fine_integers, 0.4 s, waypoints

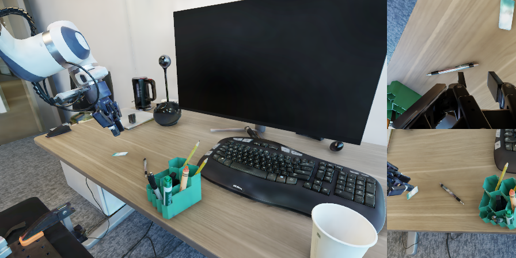R 586 284 125, 17 -30 -94, 79 61 -5, 35. Camera 258 -332 388, 70 60 -38, 64 -77 -4
58560,28374,12531,12430,25520,-2792,3472

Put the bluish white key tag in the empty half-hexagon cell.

59274,35731,5721,12381,28183,-750,3390
